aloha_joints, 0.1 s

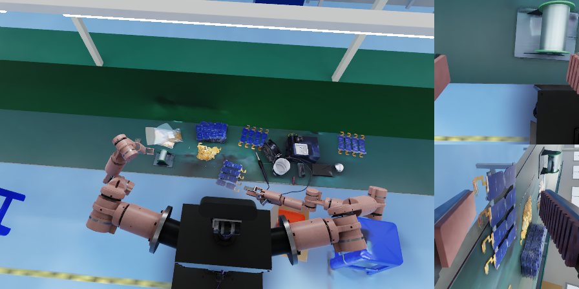R joints -78 43 30 -114 -8 1 -45, 267 -124 58, 32 87 -37, 13 34 93, 49. L joints -112 -74 100 -141 -30 136 -49, 392 446 173, 30 1 -95, 2 -100 0, 81. Camera -184 21 1362, 49 3 -87, 7 -100 1
[-1.946, -1.294, 1.745, -2.468, -0.516, 2.381, -0.858, 1.00, -1.361, 0.742, 0.522, -1.985, -0.139, 0.018, -0.779, 0.60]

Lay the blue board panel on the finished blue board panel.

[-1.955, -1.295, 1.745, -2.466, -0.520, 2.386, -0.861, 1.00, -1.297, 0.725, 0.475, -1.983, -0.125, 0.030, -0.773, 0.61]
